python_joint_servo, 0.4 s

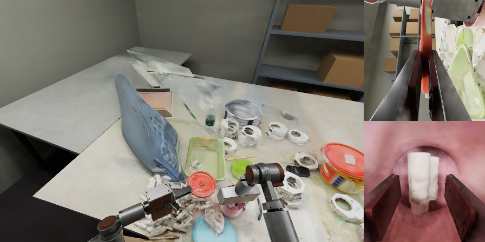R joints 116 -94 -95 -84 -1 101 -3, 448 -233 41, 15 3 -99, 15 -99 0, 39. L joints -86 -82 143 -93 61 -13 27, 419 -29 208, 43 -90 -1, -1 1 -100, 5. Torso joints 112. Base. Camera 57 -1 838, 78 0 -62, 1 -100 1
right.servo_j([2.022, -1.647, -1.654, -1.459, -0.023, 1.767, -0.047])
right.gripper.move(0.039)
left.servo_j([-1.506, -1.423, 2.489, -1.615, 1.070, -0.228, 0.474])
left.gripper.move(0.005)
torso.move(0.112)
base.move(0.000, 0.000, 0.000)

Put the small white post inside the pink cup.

right.servo_j([2.030, -1.647, -1.654, -1.481, -0.023, 1.804, -0.047])
right.gripper.move(0.038)
left.gripper.move(0.000)
